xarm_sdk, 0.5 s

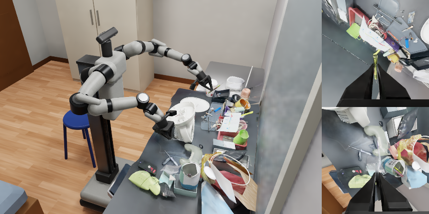R 450 -235 232, 36 15 -92, 91 -26 32, 8. L 556 290 254, 68 -6 -73, -44 77 -47, 10. Camera 768 -1210 1123, -29 77 -56, 94 35 0
right.set_servo_cartesian([450.3, -235.1, 232.4, 160.8, -13.1, 78.6])
right.set_gripper_position(78)
left.set_servo_cartesian([556.1, 289.6, 254.3, -147.2, 30.0, -132.6])
left.set_gripper_position(91)

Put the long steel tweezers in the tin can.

right.set_servo_cartesian([514.4, -282.5, 272.1, 157.6, 5.0, 102.8])
right.set_gripper_position(20)
left.set_servo_cartesian([538.7, 197.8, 319.3, -154.1, 47.4, -163.5])
left.set_gripper_position(32)
